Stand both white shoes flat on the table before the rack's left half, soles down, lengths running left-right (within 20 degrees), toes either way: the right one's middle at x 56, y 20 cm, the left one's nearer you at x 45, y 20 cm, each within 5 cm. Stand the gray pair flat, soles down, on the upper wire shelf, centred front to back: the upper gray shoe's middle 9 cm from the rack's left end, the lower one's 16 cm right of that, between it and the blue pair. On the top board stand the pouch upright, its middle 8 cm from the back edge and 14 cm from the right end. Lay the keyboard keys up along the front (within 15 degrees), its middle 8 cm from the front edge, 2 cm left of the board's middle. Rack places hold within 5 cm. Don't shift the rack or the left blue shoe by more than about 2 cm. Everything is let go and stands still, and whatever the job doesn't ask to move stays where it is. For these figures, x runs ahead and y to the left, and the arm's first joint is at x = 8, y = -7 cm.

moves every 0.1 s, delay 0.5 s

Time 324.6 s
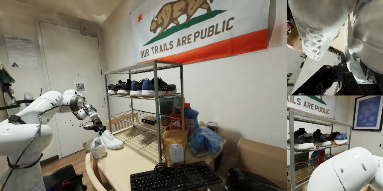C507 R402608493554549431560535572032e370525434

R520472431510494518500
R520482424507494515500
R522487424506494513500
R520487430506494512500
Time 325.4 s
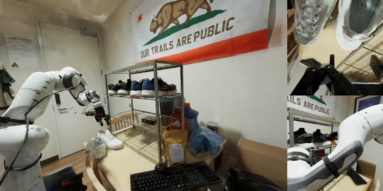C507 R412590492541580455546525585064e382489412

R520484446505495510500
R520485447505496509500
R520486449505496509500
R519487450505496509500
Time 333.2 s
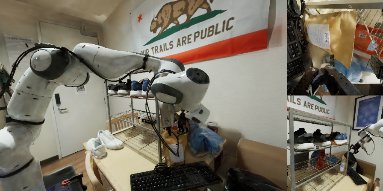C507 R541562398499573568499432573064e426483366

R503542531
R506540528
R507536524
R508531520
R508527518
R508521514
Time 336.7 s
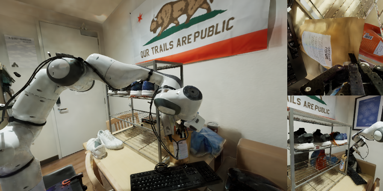C507 R546575414501574567496433574003e431489372

R489487501500499504497
R489486501501499504497
R490486501501500503497
R493488500
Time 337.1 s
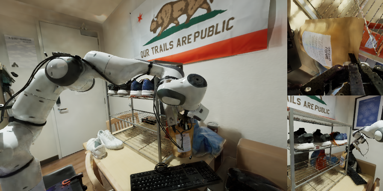C507 R549566413502574568496433574003e431489371

R494491499
R496495499
R497499499
R497502500
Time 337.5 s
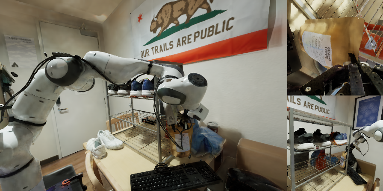C507 R548566413500574567497433574003e431489371

R497504500
R498503500
hold
hold
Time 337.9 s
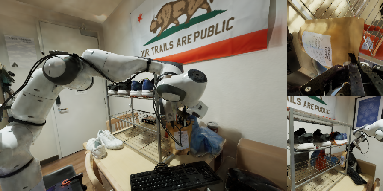C507 R547562413499573568498432573003e430488370

hold
R502499500
hold
R502501500
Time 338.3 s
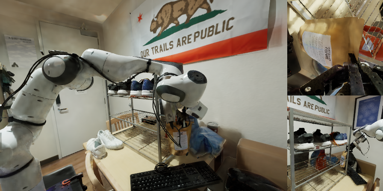C507 R546563413498573568499432573003e430488370

R502501500
R502501500
R501501501
hold
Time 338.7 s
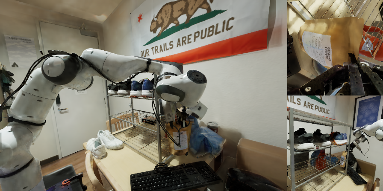C507 R546563413498573568498432573003e430488370

hold
hold
hold
hold
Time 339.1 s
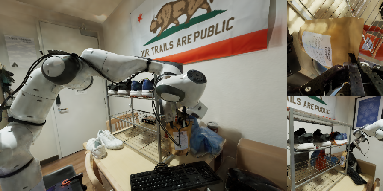C507 R546563413499573568498432573003e430488370

R509484485501504498497
R518467469502509496497
R524451455503513494497
R526439448504516494497
R524429455506517494497
R521424465508517495497
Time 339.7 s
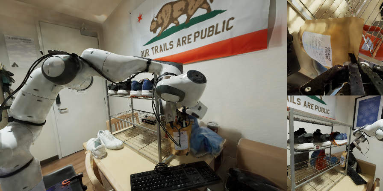C507 R547563413500573568498432573003e429487369

R517420480509516495497
R513418490509515496497
R510416499510514496497
R508415504510514496497
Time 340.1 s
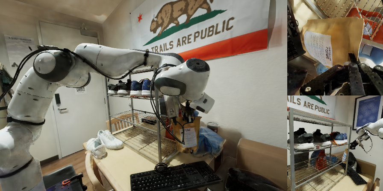C507 R554549399514572568501431573003e426484365

R506415509510513496497
R504416514511512496497
R503416518511511496497
R502417519511511497497
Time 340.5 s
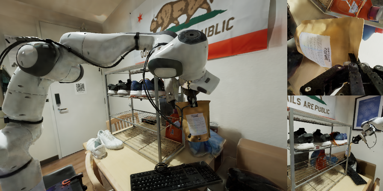C507 R558526393528566570506426567003e420478361

R502418519511511497497
R502418519511511497497
R503418518511511497497
R503418518510511497497
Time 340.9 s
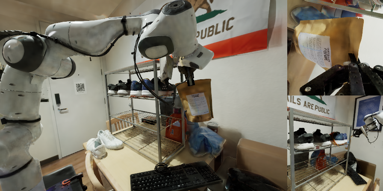C507 R558501395540558571509420560003e413474360

R503418517510511497497
R504419517509511496497
R503420519509510497497
R503421521509510497497
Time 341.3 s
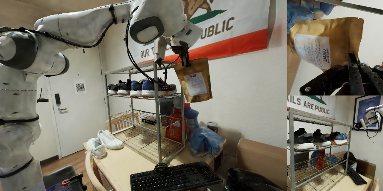C507 R557477399550548572510414551003e408471359

R500423527508510498497
R499425532508510498497
R495432542507508499497
R493438550507507499497
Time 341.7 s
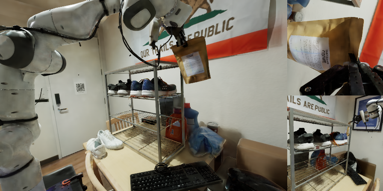C507 R556453404559538571509409541003e406471360

R493453551506506500497
R493465550505505501497
R493477547504503502497
R492484545503502502497
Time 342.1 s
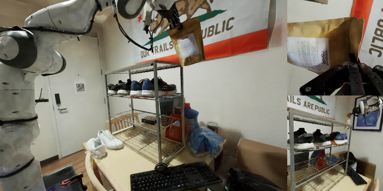C507 R551430411565531569509406533003e406471362

R491490545503501502497
R489493546503501503497
R487496546502500503497
R485498546502500503497
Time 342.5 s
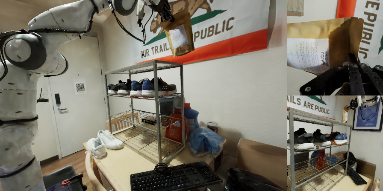C507 R545417425567527569510404528003e407472365

R484499545502500503497
R483500545502500504497
R482501544502499504497
R482502542502499504497
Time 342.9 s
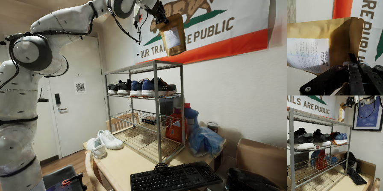C507 R540415437565527571512404526003e407472369

R488501531502500503497
R490501527502501503497
R492501524502501503497
R493502523502501503497
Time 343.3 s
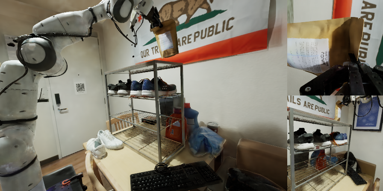C507 R533415450563528572513404526003e405472371

R494502521502501503497
R496502519
R497502516
R499502515501501502497
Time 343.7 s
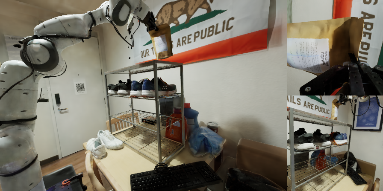C507 R528415459561529574515404525003e404472373

R499502514
R500502513
R500502513
R501502512
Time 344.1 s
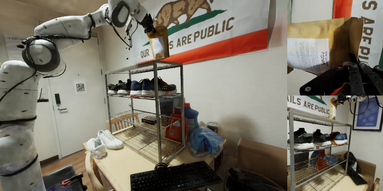C507 R525415464560529575516404525003e404472374

R503502510
R504501508
R505501506
R506501506
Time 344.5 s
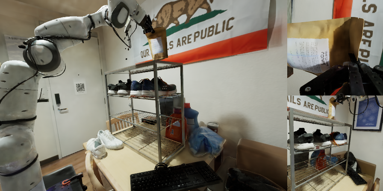C507 R524415466559530575516404525003e403472375

R506501506
R505501506
R504500505
R503499503
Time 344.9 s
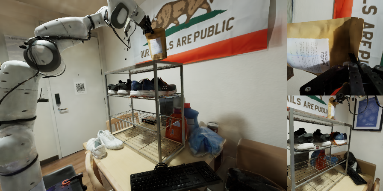C507 R523415467559530575516405525003e403472375

R502498501
R501498499
R501498498
R501500497
